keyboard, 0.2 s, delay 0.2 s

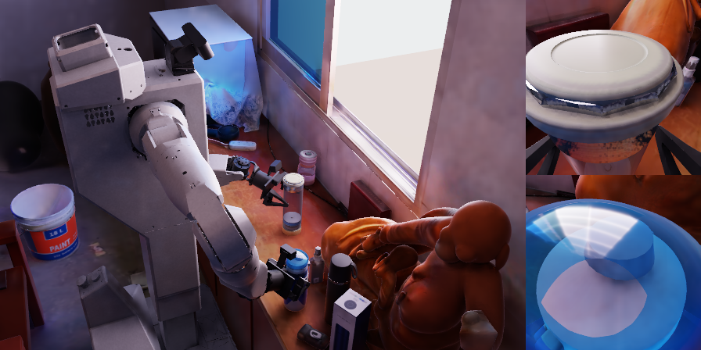R 95 1174 1183, 63 49 60, 69 -1 -72, 89. L 98 1146 1541, 84 25 -48, -49 0 -87, 89. Camera 1293, 0 56 83, 100 0 0

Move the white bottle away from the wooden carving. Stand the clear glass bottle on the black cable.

R> d1 x54 L> x56
